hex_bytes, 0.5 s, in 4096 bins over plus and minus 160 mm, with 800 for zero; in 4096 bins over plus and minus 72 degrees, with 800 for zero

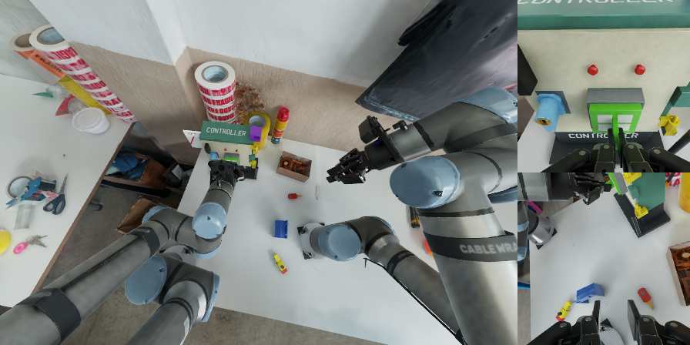R 263 435 177, -54 84 -11, 41 37 84, 33. L -71 586 263, 6 64 77, 100 -1 -7, 7. Camera 762, 7 92 38, 100 -7 0

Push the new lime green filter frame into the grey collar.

8008008008008008009EE8287FE831800800800FFE
